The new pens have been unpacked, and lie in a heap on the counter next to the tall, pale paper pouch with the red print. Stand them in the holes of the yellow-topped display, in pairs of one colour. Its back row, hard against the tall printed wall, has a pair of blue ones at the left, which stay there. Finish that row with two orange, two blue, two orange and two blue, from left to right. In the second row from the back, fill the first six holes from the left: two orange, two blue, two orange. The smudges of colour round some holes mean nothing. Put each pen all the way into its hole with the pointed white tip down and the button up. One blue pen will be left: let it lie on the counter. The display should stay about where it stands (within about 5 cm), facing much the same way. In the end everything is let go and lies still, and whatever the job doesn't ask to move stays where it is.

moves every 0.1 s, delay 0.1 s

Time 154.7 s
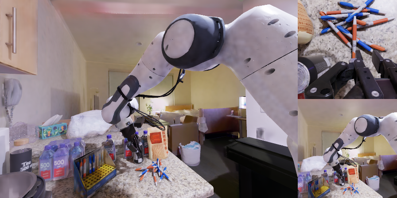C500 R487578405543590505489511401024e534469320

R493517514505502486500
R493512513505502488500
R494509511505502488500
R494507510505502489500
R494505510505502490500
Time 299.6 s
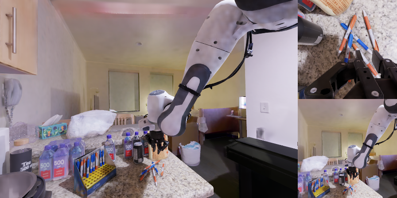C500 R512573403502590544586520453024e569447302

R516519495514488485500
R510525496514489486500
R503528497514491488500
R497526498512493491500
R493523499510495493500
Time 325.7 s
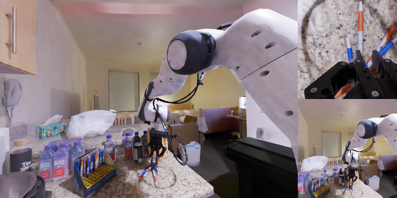C500 R506592407487595472402483488023e541467325

R496520499
R494520500503501502500
R494517501503501502500
R494515501503501503500
R494514500502501503500
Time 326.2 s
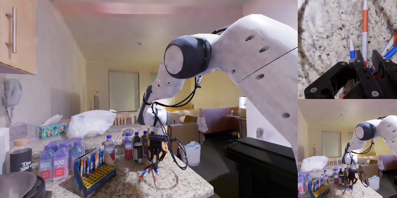C500 R506597406489595472402485487023e539469327

R494511500502501503500
R494511500502501504500
R494511501502501504500
R494510501502501504500
R495510501502501504500
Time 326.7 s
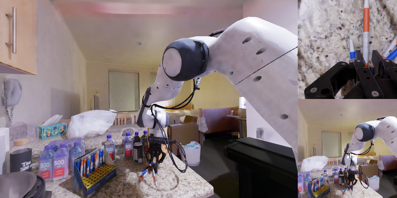C500 R506600406490595472402486487023e538470327

R495509501502500504500
R496509501502500504500
R496509501502500504500
R497508501502500504500
R497508501502500503500
R498508501501500503500
R498508501501500503500
R499507501501500503500
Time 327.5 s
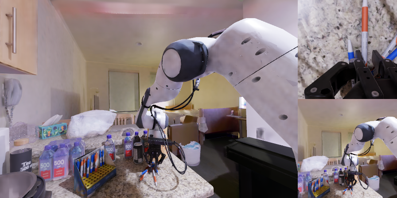C500 R504602406489595473402485487023e537471327

R501505500
R502503500
R502503500
R502503500
R502503500
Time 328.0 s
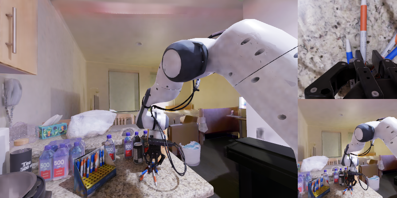C500 R504602406487595473402483487023e538471328

R502503500
R502503500
R502503500
R502503500
R502503500
R502503500
R502503500501500500477
R502502500501500500477
R502501499501500500481
R499500498500500500491
R499495497500500500492
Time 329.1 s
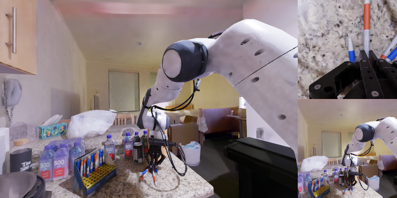C500 R505603407486595473402483487009e538471328

R499491498500500500492
R500480498500500500492
R500470498
R500452499501498502492
R501437499501495503492
R502421498503490506492
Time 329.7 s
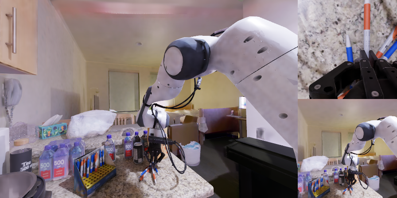C500 R504600408486596475403482487009e539470327

R503411497504485509492
R505430494502488507492
R506431492503486508492
R507431492504483509492
R506425494506479510492
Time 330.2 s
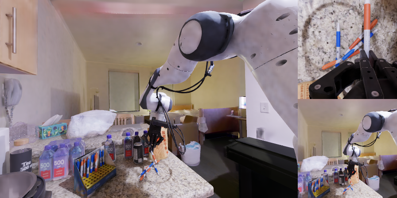C500 R502574412478595480408473471009e550459320

R506419495508478511492
R506437493505484508492
R506458491502490504492
R505479490499494500492
R504492490498496498492
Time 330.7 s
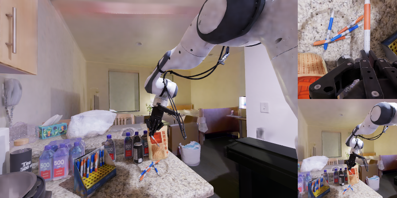C500 R503553413469594484420465452009e559453315

R504496490498497498492
R505496492498498498492
R505495494
R504494496
R502494497
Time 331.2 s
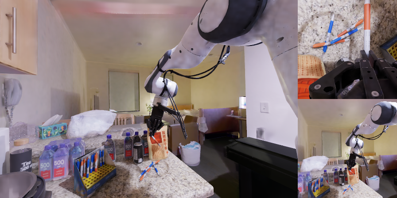C500 R504553411471594482421466450009e559453314

R500495498
R499497499
hold
hold
hold
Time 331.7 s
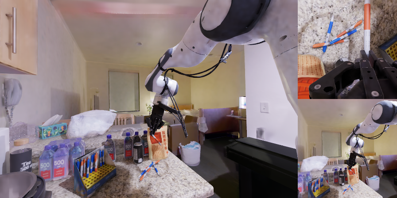C500 R504551410471594481421466449009e560452313

hold
hold
hold
hold
R492498495505496504492
R483496490510492509492
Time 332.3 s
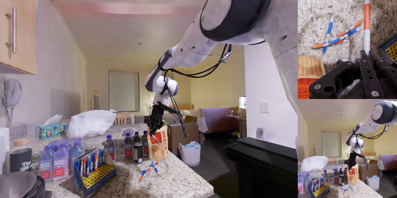C500 R504551410471594481421466450009e561452313

R477493484515488514492
R473490479517487517492
R474488475518487519492
R475488473519487519492
R477489471520487518492
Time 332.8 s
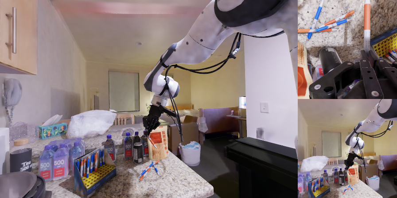C500 R495550406460591492434465434009e566449307

R478491471521487518492
R479492470521487517492
R480494471521488517492
R480496472521488516492
R480497473522489516492
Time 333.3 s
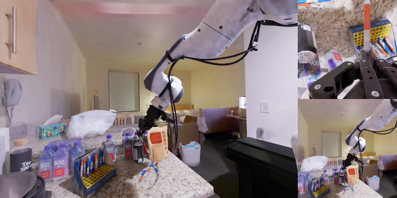C500 R487547397444583503451470418009e574446298

R478500475522489516492
R477502477521489515492
R473505481520489516492
R469508486519490516492
R465511494517490516492
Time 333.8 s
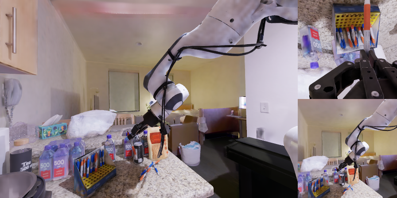C500 R476547385426566510471482406009e577445295

R460515501513490516492
R465516507510492513492
R461518515510493513492
R457518518510494513492
R458518518509494513492
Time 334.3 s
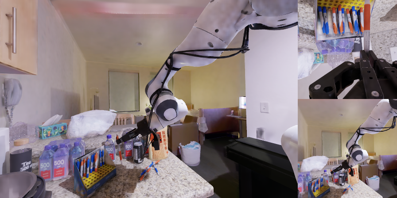C500 R461549380411545506488490401009e568447299

R456521519510495512492
R455523520512496513492
R460521520512498511492
R463522520511499509492
R468520519510500506492
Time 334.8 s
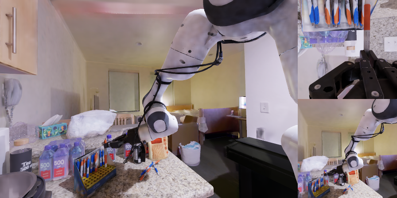C500 R446554380404529502497497400009e553452307

R471517519509501505492
R480513518508502503492
R484512518506502502492
R487511517505502502492
R488511517505502502492
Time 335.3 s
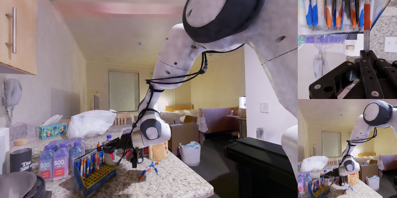C500 R438558382403524501499502400009e545457310

R490511516505502501492
R490511516504502501492
R490511516504503501492
R492510515504503501492
R493510515504503500492
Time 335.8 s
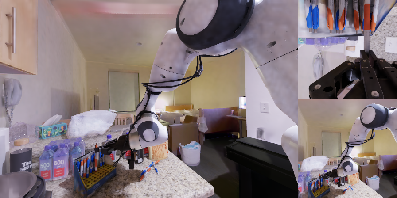C500 R435560383403523501499503400009e542459312

R494509514504502500492
R495508514504502500492e486509501
R497507513504503500492e487508500
R498507513503503500492
R498506511503503500492
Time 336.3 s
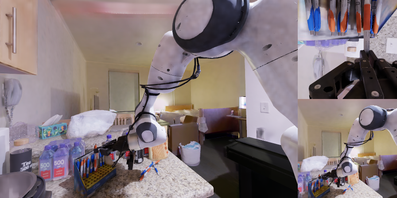C500 R433561384403523502499504400009e540461312

R498505511503502500492
R498505509503502500492
R498504506
R499503503
hold
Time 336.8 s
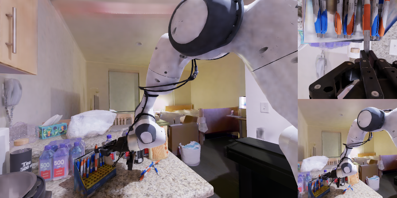C500 R433562387403523504497506400009e538462312

hold
R501498500
R501498499
R501498499
R501498499
R501498499
R501498499
R501498499
R501498499
R497500500
R494501501
R491502502
R491503502
R491507502
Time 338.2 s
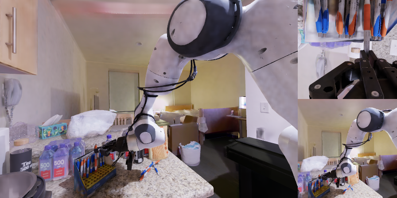C500 R432562388403522505497507400009e537462312

R491511502
R491514503
R492514503
R493512503
R494509502
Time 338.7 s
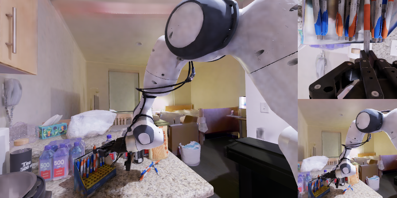C500 R430563388403522505497507400009e536463313

R495507502
R495506502
R496506502
R497505501
R499503501
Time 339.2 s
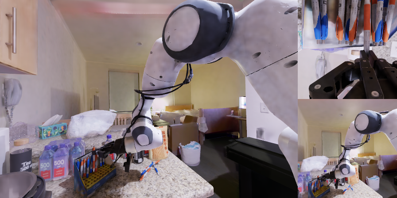C500 R429565388403523505497507400009e534465313

hold
R501499501
R501498501
R502498501
R502498501
R501498500
R501499499
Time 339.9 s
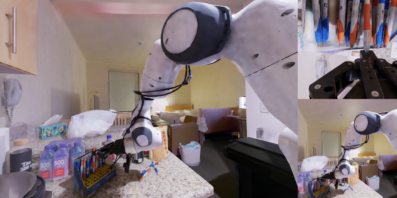C500 R429566388403523505497507400009e533465314

R500499499
R500498499
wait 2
R501500499
R500501500
R500502500
R500504500
R500505500
R500507500
R500508500
R501510500
R500509500
R500508500e492506498
R500507500e492505498
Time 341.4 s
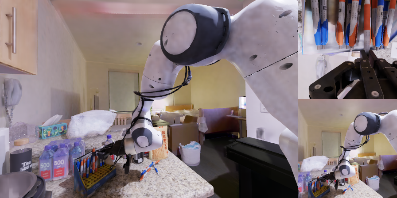C500 R429567388403523504497506400009e533466314

R500506500
R500506500
R500505500
R500505499
R499504499
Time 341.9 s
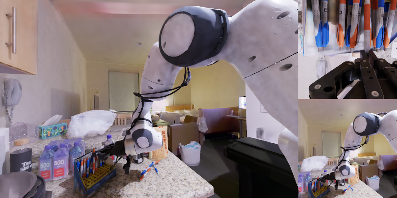C500 R429568388403522505497506400009e532466314

R500503499
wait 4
R500503502
R500506502
R500508502
R500510502
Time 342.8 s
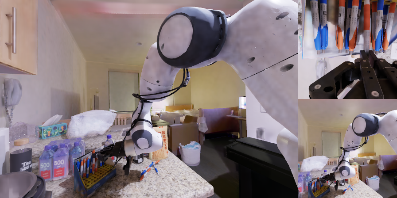C500 R429569388403523505497506400009e531467313

R499510502
R498508503
R498505503
R498503502e495505500
R499501502e496503499
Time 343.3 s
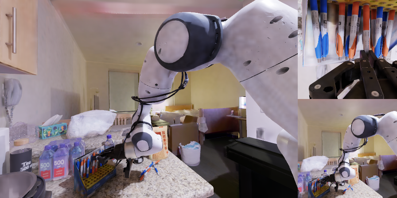C500 R429572388403523505497506400009e530469314

R499500502
R498499501
R498499501
R498499501
R498499501
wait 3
R499499500500500500514
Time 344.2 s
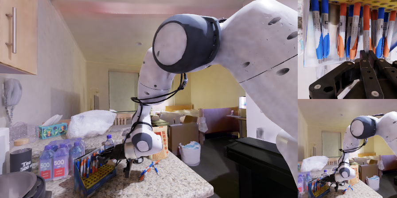C500 R429572389403523505497506400009e529469314

R500499500500500500508
R500499500500500500508
hold
hold
hold
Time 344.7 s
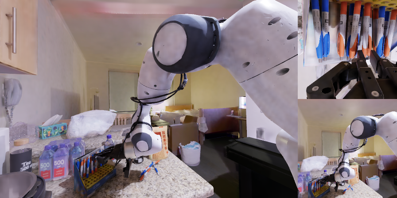C500 R428572389403523505497507400017e529469314

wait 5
R503496499
R505492499
R511483499498500500500
R517476497496500499500
R527471495489501497507
R536469493482502494507
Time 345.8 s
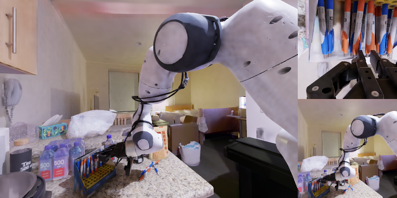C500 R430569391403523505496505400018e530468313

R538475495477504492500
R537481496475505491500
R533488497474506491500
R530494498474507490500
R528497500474508490500
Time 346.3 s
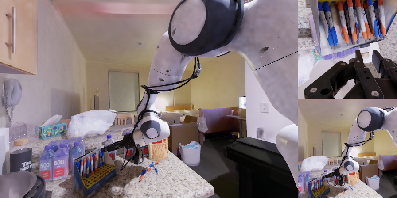C500 R441563392405532502490478403024e539461311

R527498501474508490500
R527497503474509490500
R528497504475509490500
R527497505475510490500
R526497506476511490500
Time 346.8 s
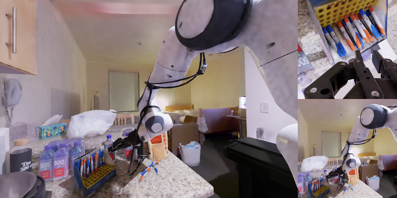C500 R448565393410543500478453415024e542459311

R526497506476512490500
R525497506476512489500
R525497507477512489500
R524497509477513489500
R524497511478514489500
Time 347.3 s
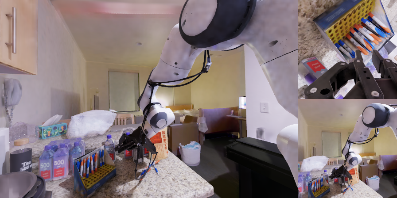C500 R458566396417555496458432440024e545457311

R524497512478514489500
R525498512479514489500
R526498512479515489500
R527499513480515489500
R527499513480516488500
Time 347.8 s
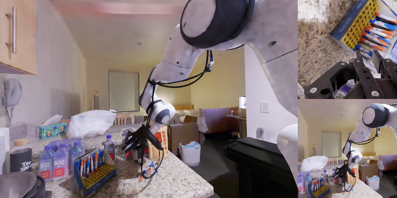C500 R466568399424565493440426469024e546457311

R528500514480516488500
R529501514480516488500
R531503515480516488500
R533505516480517488500
R536507518480517488500
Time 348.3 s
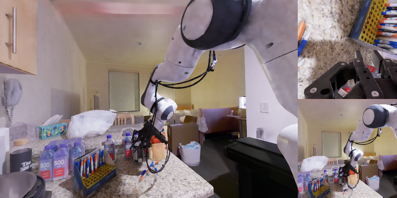C500 R476569403432573492427431498024e547457312

R538509519480517488500
R541512521481517487500e499509518
R543514522481516487500e498510520
R533510517486512490500
R531512517487512491500
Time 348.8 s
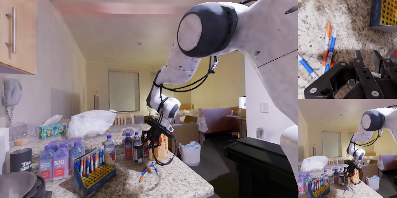C500 R492573410441580488421447532024e546459316

R530514516487512490500
R527514515488511491500
R521518513490508492500
R514520511492505494500
R510520509493503495500
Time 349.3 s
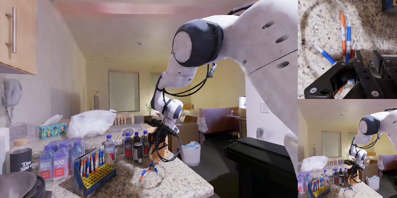C500 R501578414446583486423458548024e545462321

R507519508494502497500
R504515507495502498500
R502512507496502499500
R500509507497502500500
R499507507497503500500
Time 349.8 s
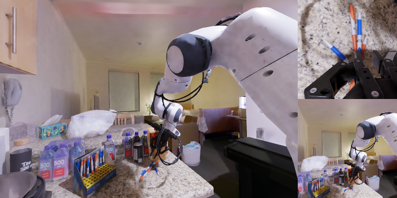C500 R505586415450585482422465552024e541466325

R499507507497503501500
R499506506497503501500
R498504506497502501500
R497501505497502501500
R496499505498501501500
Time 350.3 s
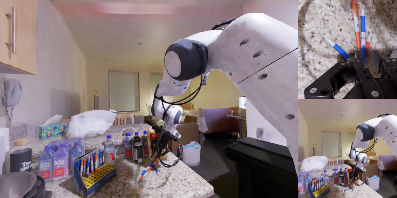C500 R505589416451585482422466553024e540468326

R496498505
R497497504
R497498504498501502500
R498498504
R499499503
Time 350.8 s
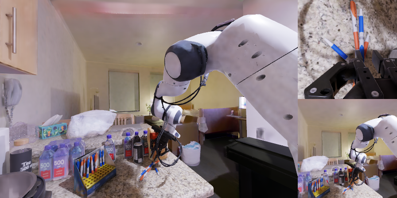C500 R505589417450585481423466554024e540468327

hold
hold
hold
hold
hold
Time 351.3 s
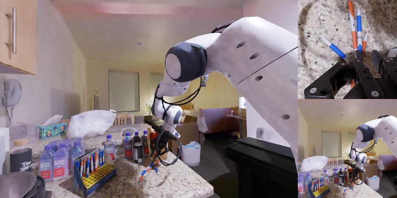C500 R504589417449584481424466555024e541469328

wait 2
R499508500
R498515501501501499500
R497519501
R496520503
R497519506
R497516507
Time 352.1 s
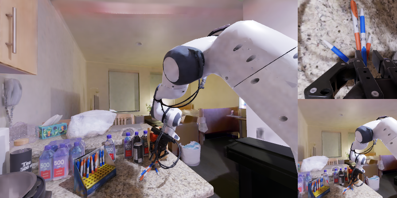C500 R503593416450584480424468556024e539471329

R498512508503500500500
R499510508503500500500
R499510508504500501500
R499509508504500501500
R499508507504500501500
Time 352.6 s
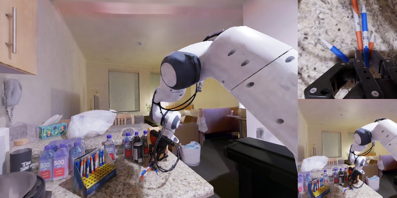C500 R502597416450584479424468556024e537473330

R500507507504499500500
R500505507504499500500
R500504506504499500500
R500503506503500500500
R501503506503500501500
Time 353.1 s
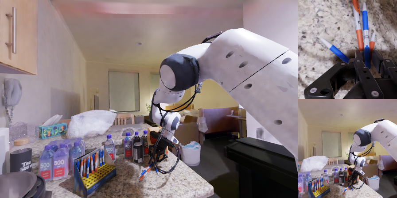C500 R502598417450584480424468556024e536474331

R501503506503500501500
R501502505503500501500
R501502504503500500500
R500501502
hold
hold
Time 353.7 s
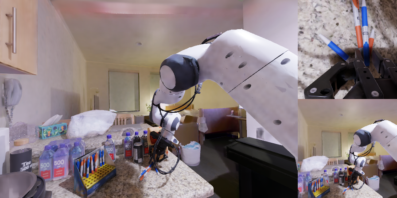C500 R502599418450584482424466555024e537475332

hold
hold
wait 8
R500499499500500500476
R500500499500500500476
R500499500500500500480
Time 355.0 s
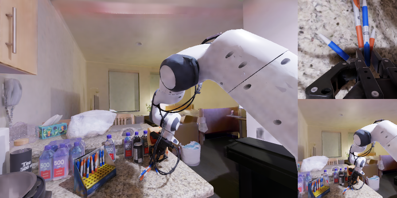C500 R502600418450585482424466555016e536475332

R500498500500500500490
R501494499500499500492
R501490499500499500492
R502479499500499500492
R503470498
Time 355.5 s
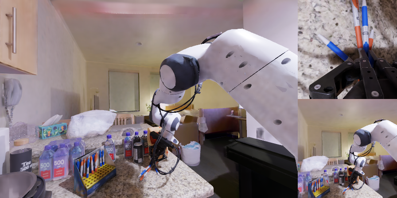C500 R502599419449584482424466555009e537474331

R504455496501497500492
R505444493502495500492
R504431491506491500492
R503422489509487501492
R502418488512483502492
